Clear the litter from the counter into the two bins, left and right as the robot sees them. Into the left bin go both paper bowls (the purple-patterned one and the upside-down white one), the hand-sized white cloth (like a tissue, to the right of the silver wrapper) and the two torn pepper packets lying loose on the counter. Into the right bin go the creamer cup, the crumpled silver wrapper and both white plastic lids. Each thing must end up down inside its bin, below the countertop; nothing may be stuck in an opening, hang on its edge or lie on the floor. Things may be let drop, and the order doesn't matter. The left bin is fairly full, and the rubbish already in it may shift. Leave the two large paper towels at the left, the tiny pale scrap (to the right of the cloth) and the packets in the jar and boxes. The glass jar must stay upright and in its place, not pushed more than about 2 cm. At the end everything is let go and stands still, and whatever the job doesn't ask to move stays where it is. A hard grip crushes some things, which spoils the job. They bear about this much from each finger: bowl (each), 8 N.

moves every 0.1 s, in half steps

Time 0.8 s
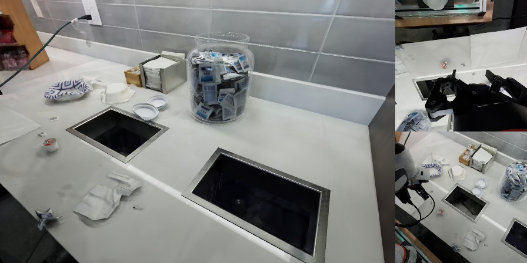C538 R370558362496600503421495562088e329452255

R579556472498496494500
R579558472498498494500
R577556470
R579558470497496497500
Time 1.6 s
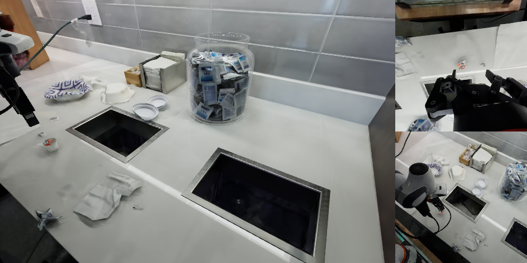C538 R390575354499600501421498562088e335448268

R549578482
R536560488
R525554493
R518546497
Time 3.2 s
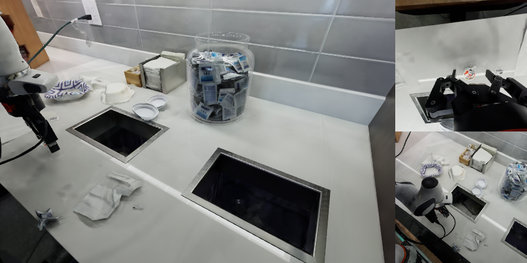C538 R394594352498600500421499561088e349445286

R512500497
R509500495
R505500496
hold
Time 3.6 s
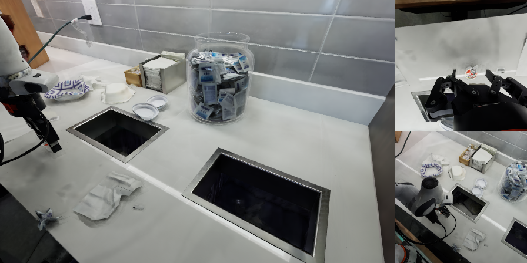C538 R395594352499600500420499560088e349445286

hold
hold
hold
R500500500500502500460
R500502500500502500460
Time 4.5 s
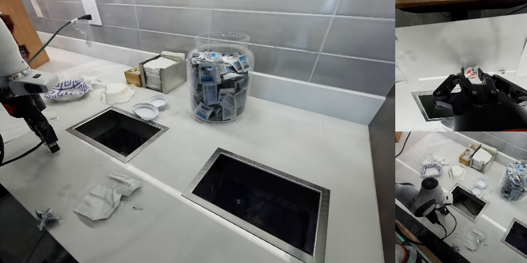C538 R395594352500600500420499560039e349445285

R500502500500500500460
R500502500500500500466
R498502501498500501474
R498502501498500501474
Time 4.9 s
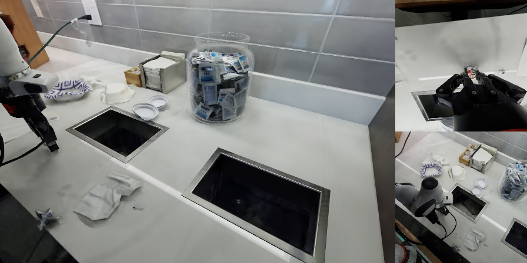C538 R395594352500600501420500560026e349445285

R512460497498502501474
R525418491
R551412482
R572416476
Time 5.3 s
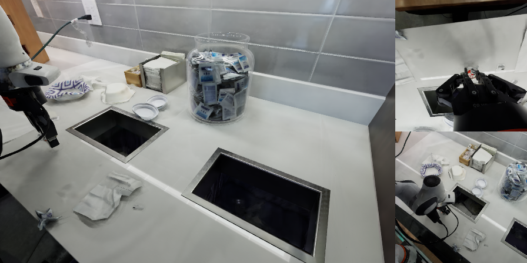C538 R400588351500600500421500561026e347445282

R582434467
R585460462
R585476464
R586484466
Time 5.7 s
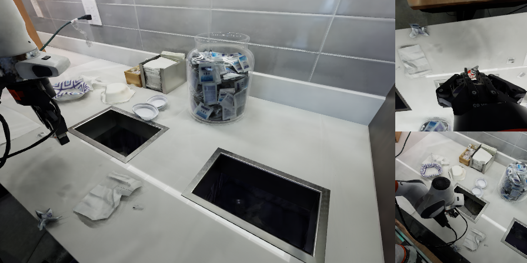C538 R413582345501600501421500562026e346445278

R589490469
R592494472
R594496472
R596498473497496503490
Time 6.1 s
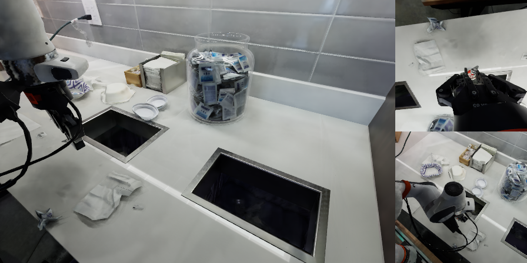C538 R426582340501600501421500562026e351445281

R597498475497496503490
R597498475
R599498476
R600498478
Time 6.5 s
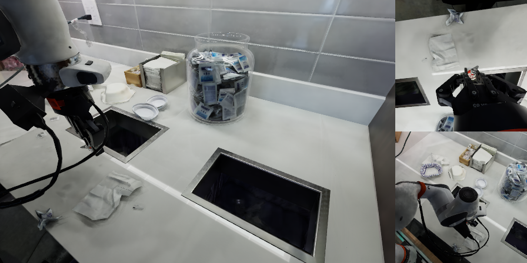C538 R440582335502600501421501561026e358446285

R598498481
R599498483497498505490
R598498485498498507490
R596500488500500506490
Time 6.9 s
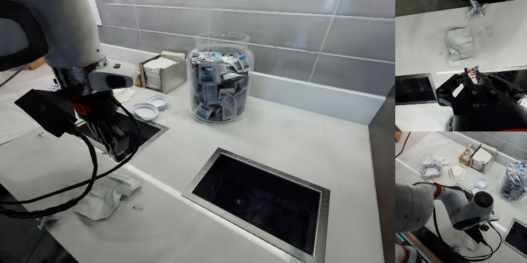C538 R454582330503600499421503561026e366448290

R597500490502500508490
R597500492502500508490
R598500493502500508490
R599500497502500506490
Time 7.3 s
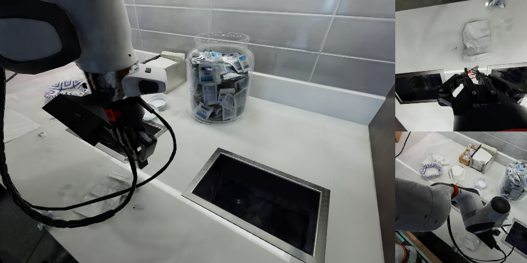C538 R469583325503600499421503561026e375451294

R599502499502498506490
R599502499504498507490
R599502499504498507490
R601502499504500507490
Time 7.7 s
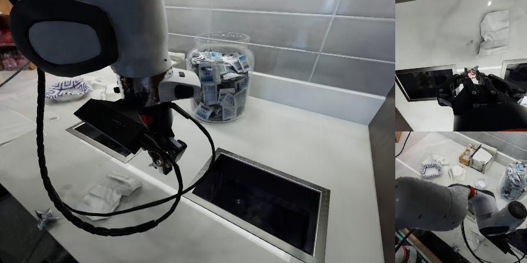C538 R483583321502600498421503561026e383455298

R600502501504500505490
R601502503504500505490
R601502505506498507490
R595502507506498507490
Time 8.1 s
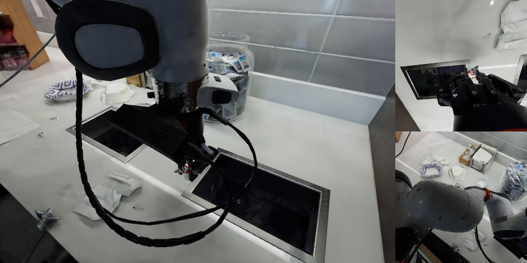C538 R497584317502600497421504561026e392461300

R574500513506498507490
R563500516506498507490
R553500520506498507490
R548498522508498506490
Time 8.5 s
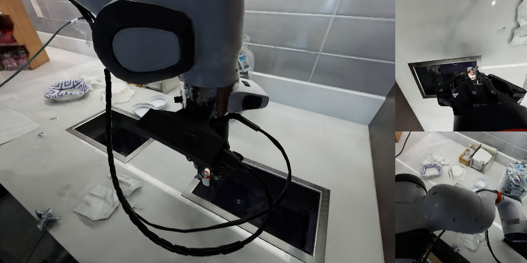C538 R507584315502600496421504561026e399466301

R542498524507498504490
R536496523507498504490
R528496525508500506490
R522496527510500506490
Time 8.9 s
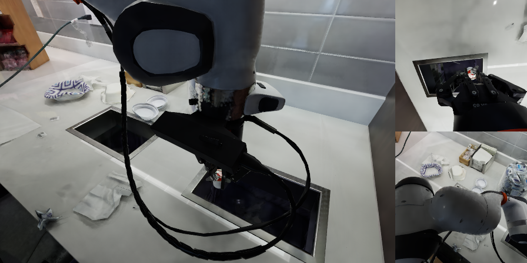C538 R512585313502600496421504561026e403469302

R520496528510498506490
R520496528510498506490
R518496528510498506490
R512494530510498506490
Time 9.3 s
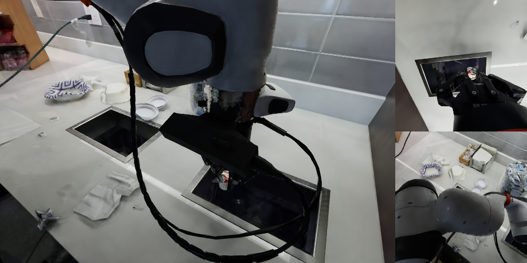C538 R515585313502600496421504561026e405471302

R507494531510498506490
R501494533510498506490
R497494534510498506490
R497494534510498506490
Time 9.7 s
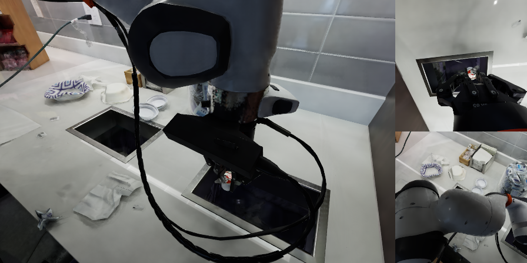C538 R516585313501600496421503561026e405472302

R495494535509498504490
R498494530507500504490
R499496519
R500498508
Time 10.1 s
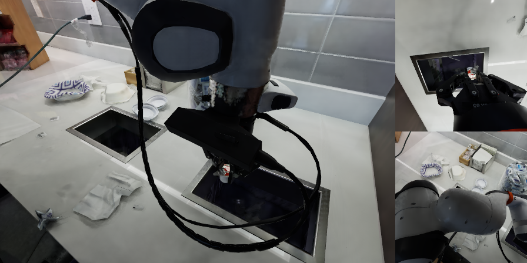C538 R515584317500600500420500561026e406472302

hold
hold
hold
hold
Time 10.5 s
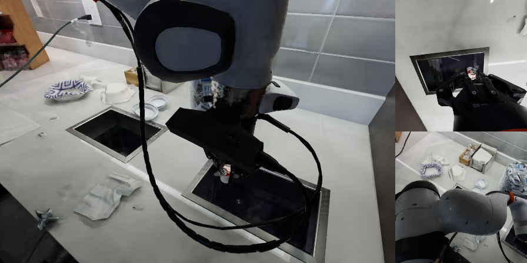C538 R516584317499600500421499561026e406473302

hold
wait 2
R498492501499500498524
R498486501499500498524
R469486494499512498540
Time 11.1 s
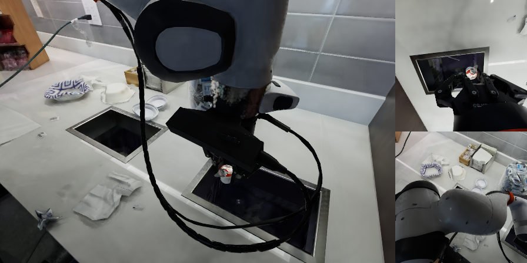C538 R516584317499600500421499561039e406472302

R439488488500526500540
R425488486500532500534
R407488480499538498524
R397486479499542496515
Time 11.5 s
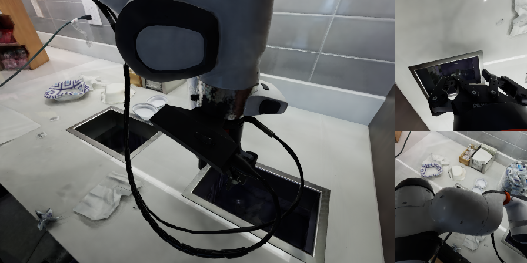C538 R509584315498600501429498571075e402469301

R401488480499540496506
R392488478499542496500
R389488475498544494500
R400488476498540494500
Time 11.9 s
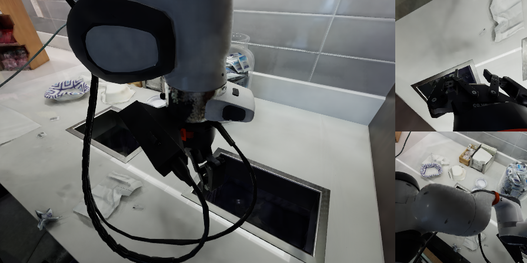C538 R497583314497600501444498583078e394462299

R393488474496540495500
R389488473496542495500
R399490474496538495500
R395490473496540495500
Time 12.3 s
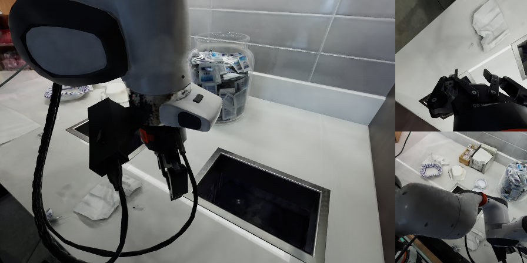C538 R484583311497600501460498592078e385456296

R392488472496542495500
R404488475496538495500
R398488477498540494500
R394488476498542494500
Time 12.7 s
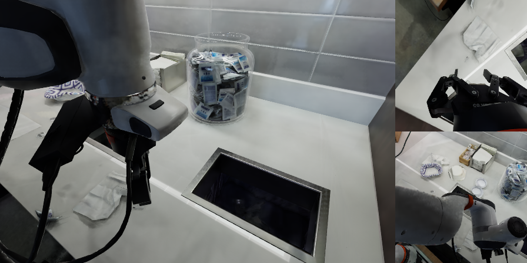C538 R473583308497600500479499598078e377451292

R402490477498538494500
R397490479498538494500
R393490480500542494500
R404492483500536494500
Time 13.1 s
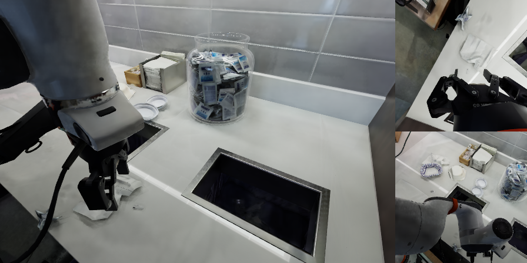C538 R460582305497600499497501600078e368448286

R400492482500538494500
R395492480500542494500
R407492480500538492500
R401492480502538491500
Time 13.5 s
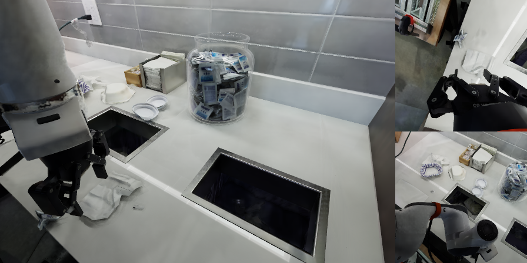C538 R448582303496600499516502599078e358446279

R398492483502540491500
R406492485502536491500
R403500486502534491500
R403508486502532491500
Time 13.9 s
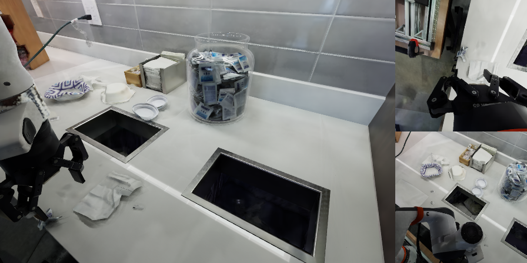C538 R436582300497600500533501594078e348446274

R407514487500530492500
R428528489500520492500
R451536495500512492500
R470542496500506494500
